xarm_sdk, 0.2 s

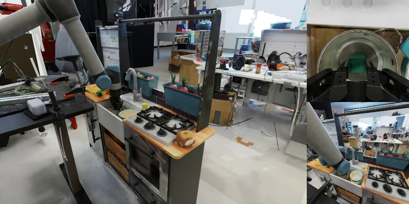R 625 11 -52, -1 0 -100, 9 -100 0, 27. Camera 154 -957 451, 58 71 -39, 77 -63 0
arm.set_servo_cartesian([624.7, 10.6, -52.4, -179.8, 0.6, 4.9])
arm.set_gripper_position(273)

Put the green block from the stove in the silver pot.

arm.set_servo_cartesian([626.7, 10.2, -59.2, -179.9, 0.9, 4.9])
arm.set_gripper_position(425)
